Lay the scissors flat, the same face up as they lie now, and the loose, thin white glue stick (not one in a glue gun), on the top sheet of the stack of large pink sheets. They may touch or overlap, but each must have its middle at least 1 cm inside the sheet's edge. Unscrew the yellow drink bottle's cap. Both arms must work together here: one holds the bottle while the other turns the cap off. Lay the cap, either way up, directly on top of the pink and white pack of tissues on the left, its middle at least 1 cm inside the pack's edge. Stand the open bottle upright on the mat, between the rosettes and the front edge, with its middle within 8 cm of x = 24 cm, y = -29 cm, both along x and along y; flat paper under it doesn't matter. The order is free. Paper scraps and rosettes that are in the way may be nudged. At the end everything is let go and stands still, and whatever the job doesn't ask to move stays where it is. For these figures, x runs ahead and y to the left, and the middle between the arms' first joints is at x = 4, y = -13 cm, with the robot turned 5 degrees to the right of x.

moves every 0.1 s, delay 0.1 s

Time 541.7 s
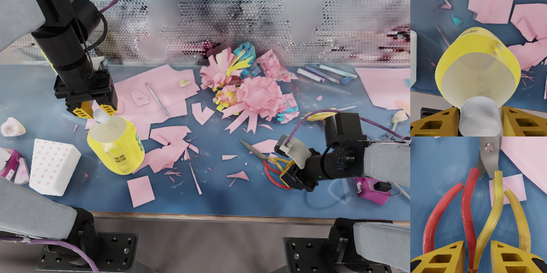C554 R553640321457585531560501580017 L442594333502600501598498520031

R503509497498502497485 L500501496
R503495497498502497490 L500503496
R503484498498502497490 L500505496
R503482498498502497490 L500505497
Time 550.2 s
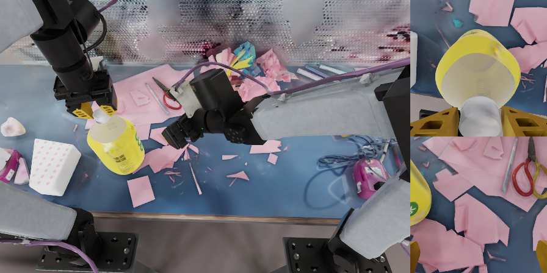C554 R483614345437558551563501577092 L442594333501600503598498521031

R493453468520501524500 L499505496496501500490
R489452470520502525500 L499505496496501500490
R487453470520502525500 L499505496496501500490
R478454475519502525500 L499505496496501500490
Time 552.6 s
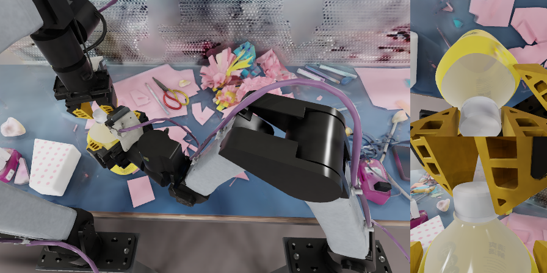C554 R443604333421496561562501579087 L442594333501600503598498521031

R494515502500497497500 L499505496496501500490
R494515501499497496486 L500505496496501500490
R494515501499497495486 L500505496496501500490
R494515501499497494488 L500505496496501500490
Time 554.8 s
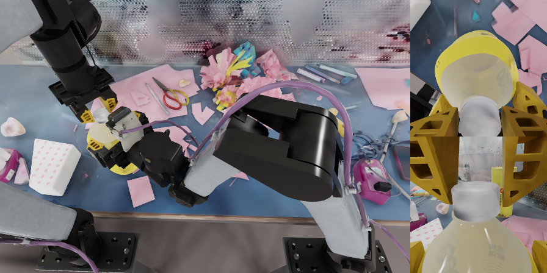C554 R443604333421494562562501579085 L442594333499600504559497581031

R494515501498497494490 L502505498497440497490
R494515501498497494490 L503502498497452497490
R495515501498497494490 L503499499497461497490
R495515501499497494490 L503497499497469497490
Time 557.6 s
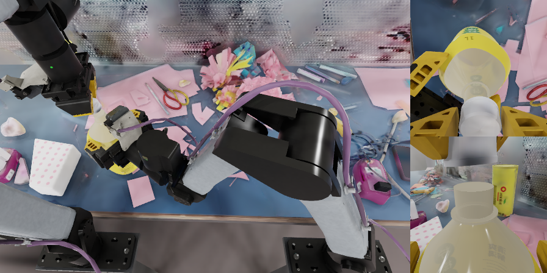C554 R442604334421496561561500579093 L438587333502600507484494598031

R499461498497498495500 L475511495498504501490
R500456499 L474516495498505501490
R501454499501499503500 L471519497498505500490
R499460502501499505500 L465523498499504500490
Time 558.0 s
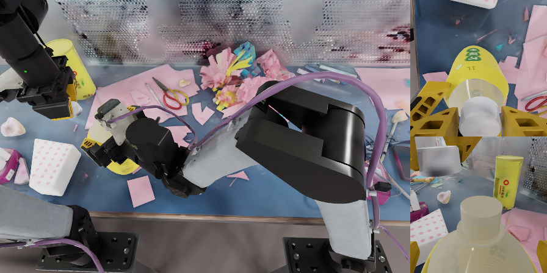C554 R441601334420508559559497580093 L426589331501600505484496599031

R497464504502500506500 L463525500500505500490
R496464506503500507490 L466529502500506501490
R495466508503501508490 L466531503500507501490
R495470509503501507485 L467534505500507501490
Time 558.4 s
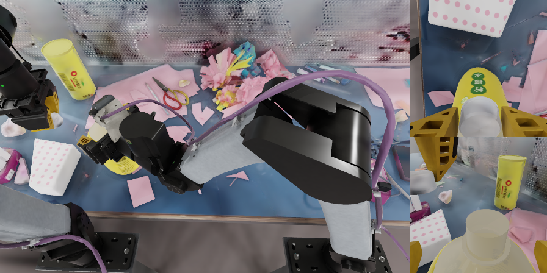C554 R440600334419509559559497581086 L416594328501600503484497599031

R495474510503501507490 L467537505500507501490
R495481511502501505485 L467540506499507500490
R495487512502501504490 L467542506498506500490
R498490510501501504483 L468540506499506501490
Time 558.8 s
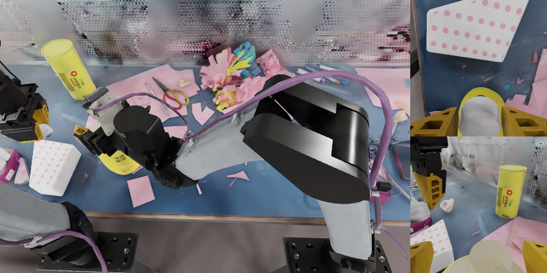C554 R437596335419506558558498581067 L406601327502600503488498599031

R500489508501501504488 L469539505499506501490
R502487506501501504460 L478529505499505501490
R500487503502500504460 L486521505499504501490
R500490501501500503460 L493516505
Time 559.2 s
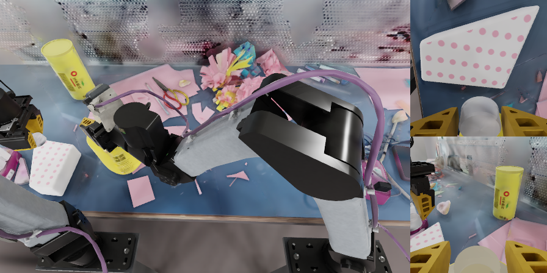C554 R437595338420503559559499580033 L399609327502600502491498600031

R502499500501500499476 L496514503
R501499500501500499476 L497514502
R501499500501500499476 L497514501
R502486499502500502490 L497512501
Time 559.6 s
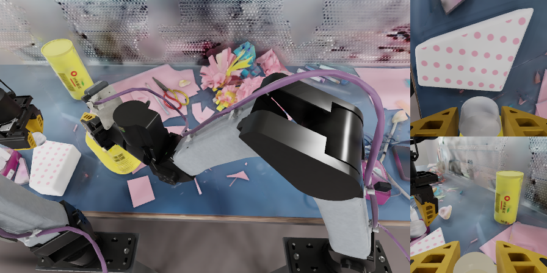C554 R436593338419502559559500581025 L398610328501600503493497600031

R502475499503500504490 L498508500
R502472499503500505490 L498503500
R502465499504500507490 L498501499
R502459499504500508490
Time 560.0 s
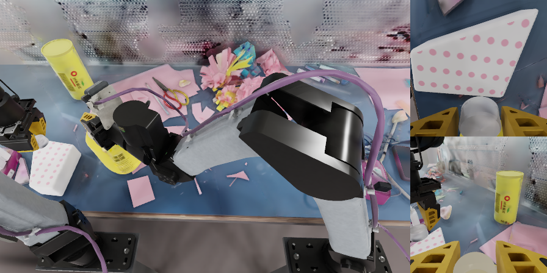C554 R436593338419502559559500581025 L398612328502600502493499600031

R502453499505500509490
R502450499505500510490
R503447499505500510490
R503444499506500511490
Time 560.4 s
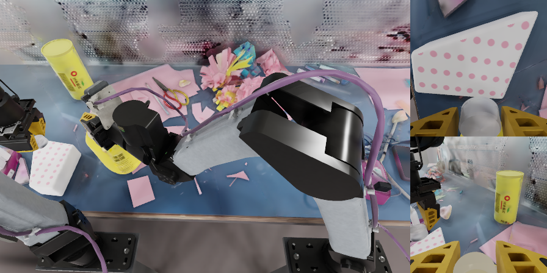C554 R436593338419503559559500581025 L397612328501600501493499600031

R503441499506500512490
R503438499507500513490
R503435498507500514490
R504434498507500514490
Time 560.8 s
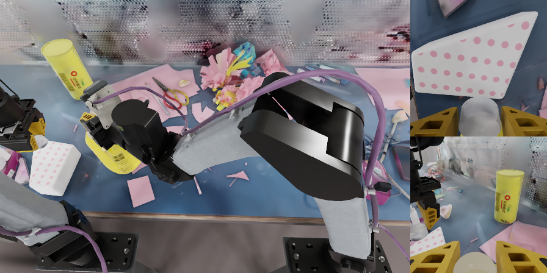C554 R436593338419503559559500581025 L397612328501600501493499600031

R504434498507500514490
R504434499507500514490
R504434499507500514490
R504434499507500515490
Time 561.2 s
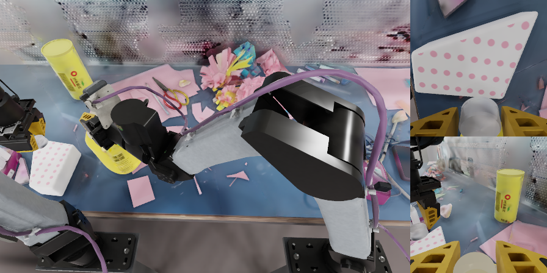C554 R436593338419504559559500581025 L397612328501600501493499600031

R504434498507500515490
R504434499507500515490
R504435499507501515490
R504436499508501515490
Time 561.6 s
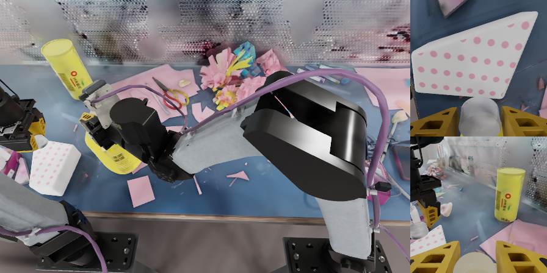C554 R436593338419505559559499581025 L397612328501600501493499600031

R504437499508501516490
R504437500508501517490
R503439500508501518490
R502439500508501519490
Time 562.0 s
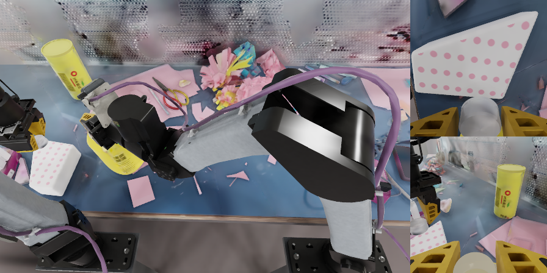C554 R437593337419509559559498581025 L397612328501600501493499600031

R501440500509500520490
R501443500508500519490
R501450500508500518490
R501459500507500516490
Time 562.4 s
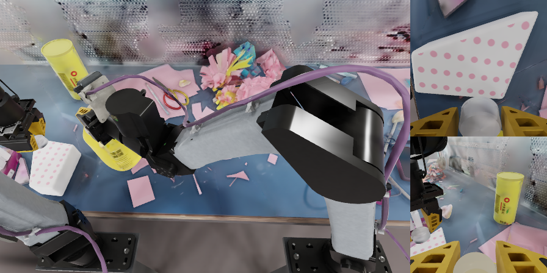C554 R437586337419504559559499581025 L397612328501600501493499600031

R501469500506500514490
R501477500505500512490
R501481500504500510490
R501481499504500510490
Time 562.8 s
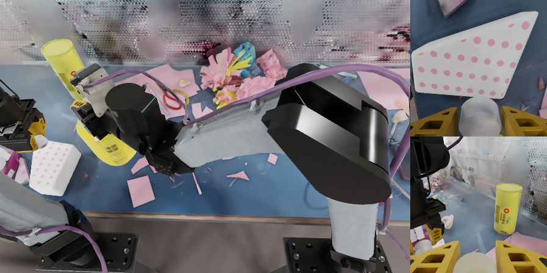C554 R436583337419500559559499581025 L397612328501600501493499600031

R501481499504500510490
R514482499504500510490 L499513498
R527483498504499509490 L497526496
R541484497504498508490 L496533497
R551485497503498507490 L492531502503500502490
R553484499504499508490 L489527508505500504490
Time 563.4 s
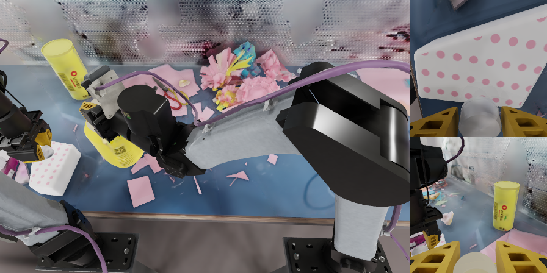C554 R443584337419502558558499581025 L399620324504600496493504600031

R552483498504498509490 L489519510506500504490
R549485494505496509490 L490514510506500504490
R547488492504495508490 L490509509505500504490
R546491491504495507490 L492506508505500503490
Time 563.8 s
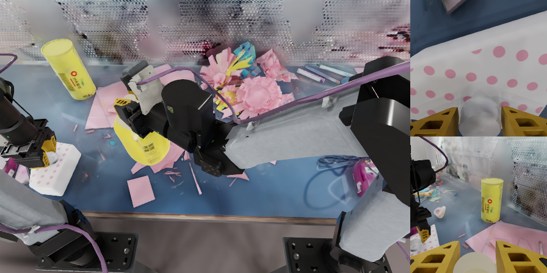C554 R461582338419502559559499581025 L398626325503600498493502600031

R546493491504495506490 L493504507504500503490
R545495491504495506490 L494502506503500502490
R545497491504495505490 L494501505503500502525
R545500491504494504490 L494501505503500502525
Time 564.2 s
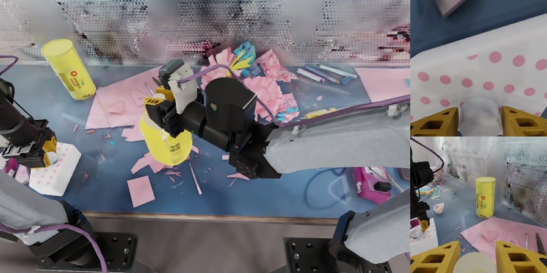C554 R475581337418501558558500582025 L397627325503600499493502600031

R544502490503494504490 L494501505503500502522
R543504490503494502490 L496500505503500502500
R542508490502493501490 L498500503
R541512489501493500490
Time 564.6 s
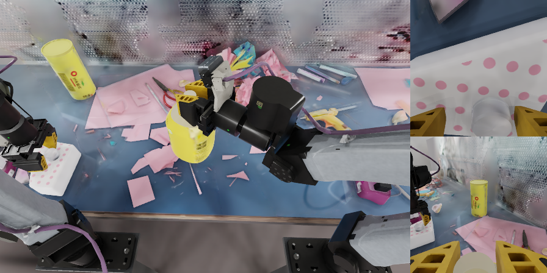C554 R492578336417497556556499583025 L396627326501600501493499600053

R540517489500493498490 L500490501
R539522489498493497490 L500480501
R538525489497492496490 L500472501
R538526489497492495490 L500458501
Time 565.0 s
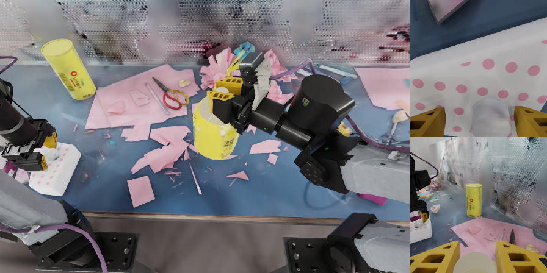C554 R508576335417494555556497583025 L396626327501600501493499600053

R537528489496491495490 L500448500
R536529488495491495490 L502442497
R534533488494490495490 L505441494
R532537488493490495490 L507443490
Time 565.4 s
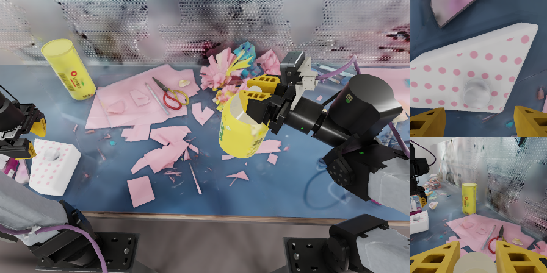C554 R523575335416493554555494583025 L394612329499600503493497600053

R522547490491491495490 L508455489497500498500
R514556491490491496490 L509465489497500498500
R504564492488492497490 L509478488497500498500
R499568494486493498490 L508484490
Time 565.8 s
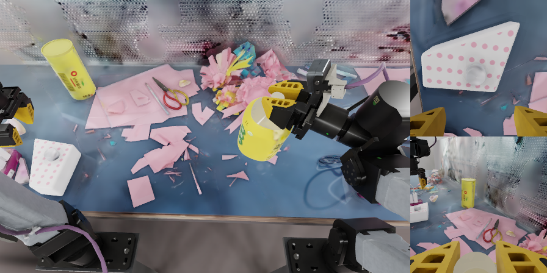C554 R530581332414495550550492586025 L395603329500600502493498600053

R498557497487496499490 L506487493
R499543498489498499490 L504487495
R500530498492499499540 L503487496
R500526498493499499540 L503487497
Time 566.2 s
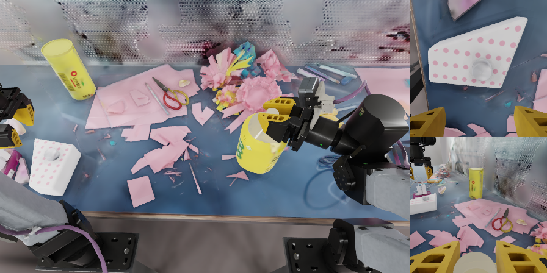C554 R530588332412497548548495588028 L395603327502600500493500600053

R500532498489499499538 L502489497
R500559500473499499508 L502492498
R500572502465499499500 L501495498
R506558500463501496500
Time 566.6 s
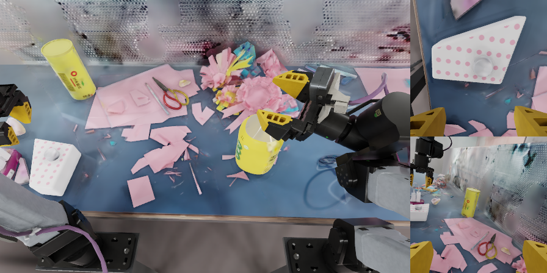C554 R529577331412486545547474585070 L396600327501600501493499600053

R511536496465501494500
R515512493468503491500
R514500492469502489500
R514508493464503489500
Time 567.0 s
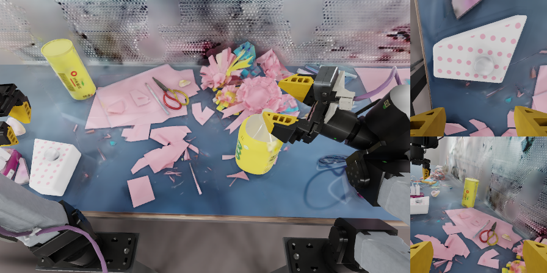C554 R533576330413495549549478584070 L396600326501600501493499600053

R513515491463503490500
R513514488464504491500
R511514485466504492500
R509517484468503493500
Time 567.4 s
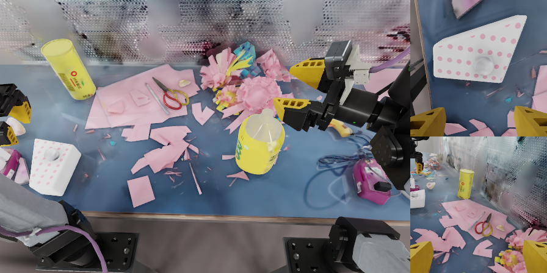C554 R537568331416508554551480583070 L396600326501600501493499600053

R506525485468503495500
R505531487469503497500
R504533489471503498500
R505529491473504498500
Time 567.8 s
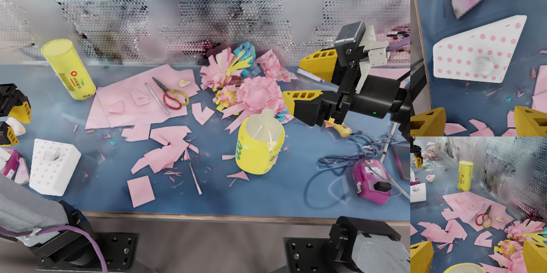C554 R539565329418517555552483584070 L396600326501600501493499600053

R504527492476503499500
R503525492477503500500
R503525492477503500500
R503524493478503500500
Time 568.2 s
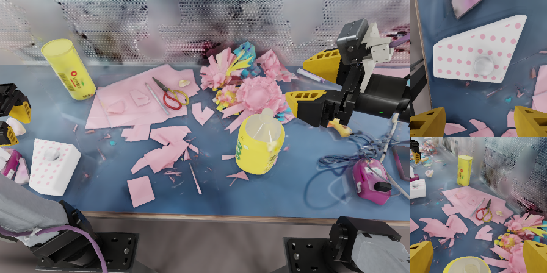C554 R539564328419520556553483583070 L396600326501600501493499600053

R502524494479502501500
R502526494479502502500
R501527494479502502500
R501527494479502502500
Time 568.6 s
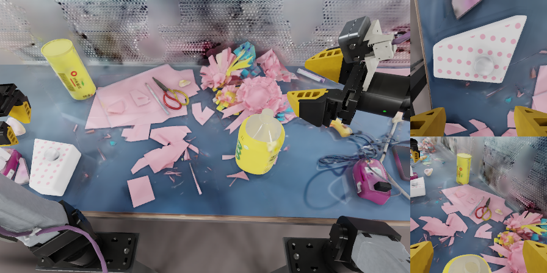C554 R540564327420521556554483583070 L396600326501600501493499600053

R501526494479501502500
R500525494480501502500
R500522494483501502500
R499517492486500502500
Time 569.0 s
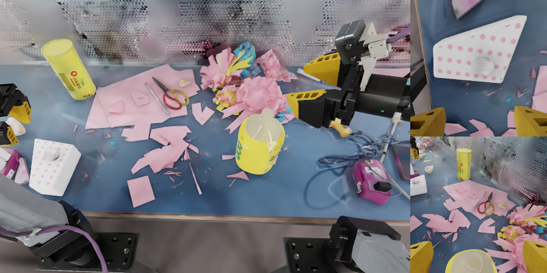C554 R540567328421526555555491583070 L396600326501600501493499600053

R498512492489500502500
R498510493491500502500
R499507495494500501500
R499504496496499501500
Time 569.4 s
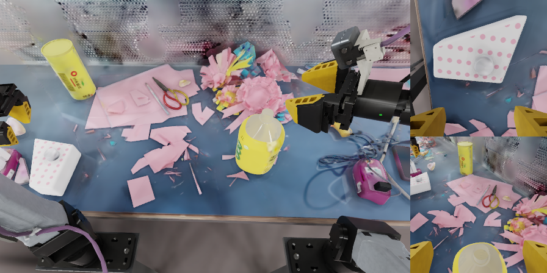C554 R540570327421529554555496583070 L396600326501600501493499600053

R499502497
hold
hold
R499498500
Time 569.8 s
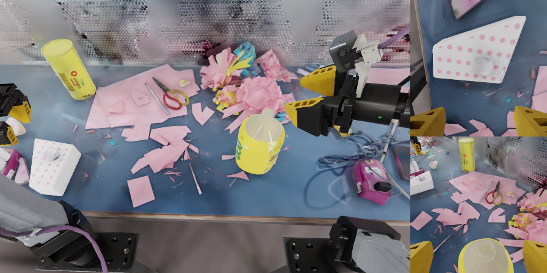C554 R540571326421531553555500583070 L396600327501600501493499600053

R499498500
R500498500
R499498500
R499498500
R499498500
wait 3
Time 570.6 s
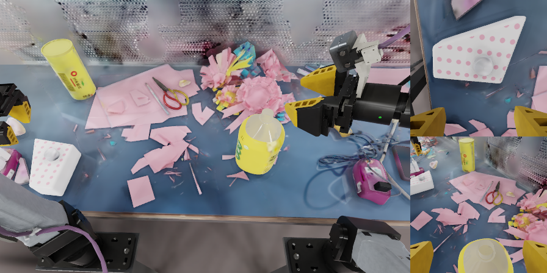C554 R540571326421531552555500583070 L396600327501600501493499600053

hold
hold
hold
hold
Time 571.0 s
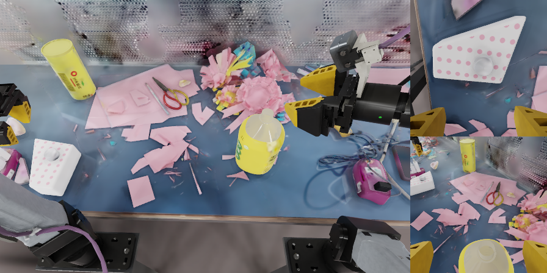C554 R540571326420530552555500584070 L396600327501600501493499600053

hold
hold
hold
hold
